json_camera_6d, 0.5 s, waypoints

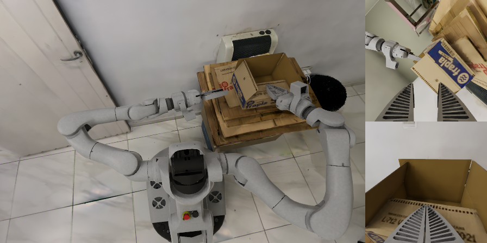R 417 -169 947, -32 -54 78, 93 -32 16, 0. L 185 -139 904, 96 -24 10, -17 -28 95, 54. Camera 1735, -1 -46 -89
{"right": {"position": [0.417, -0.169, 0.947], "rotation": [-0.160, -0.776, -0.609, 0.935, -0.318, 0.159], "gripper": 0.000}, "left": {"position": [0.185, -0.139, 0.904], "rotation": [0.200, 0.931, 0.307, -0.171, -0.275, 0.946], "gripper": 0.054}}

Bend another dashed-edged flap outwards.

{"right": {"position": [0.387, -0.176, 0.945], "rotation": [-0.164, -0.773, -0.613, 0.933, -0.323, 0.159], "gripper": 0.000}, "left": {"position": [0.181, -0.143, 0.911], "rotation": [0.205, 0.946, 0.251, -0.181, -0.215, 0.960], "gripper": 0.056}}
